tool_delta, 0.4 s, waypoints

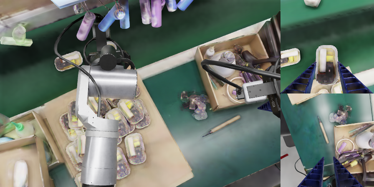R 300 723 211, -21 98 -3, -16 0 99, 23. L -94 813 386, -8 76 64, 99 0 13, 51. Camera 879, 0 95 31, 100 0 0

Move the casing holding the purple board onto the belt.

R500500500500500500499 L503481554504499496495
